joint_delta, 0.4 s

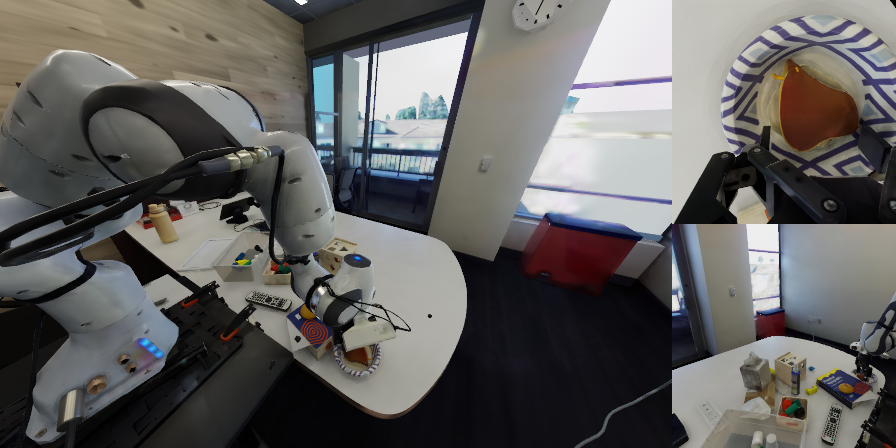R joints -64 53 11 -117 -40 167 -64, 357 -394 33, 1 -2 -100, -70 72 -2, 79. Camera -1 -538 660, 78 45 -44, 50 -87 -1

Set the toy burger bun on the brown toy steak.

R534386499386518508608501
